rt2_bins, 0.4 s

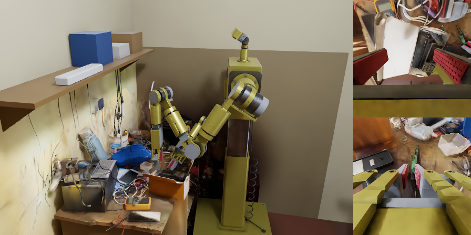R 387 164 23, 47 59 -65, 77 -64 -2, 15. L 402 441 185, -4 2 -100, 0 -100 -2, 83. Camera 126 1768 928, 13 -93 -34, -99 -14 0

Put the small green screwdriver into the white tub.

0 126 131 126 128 128 128 212 128 128 128 128 128 128 0
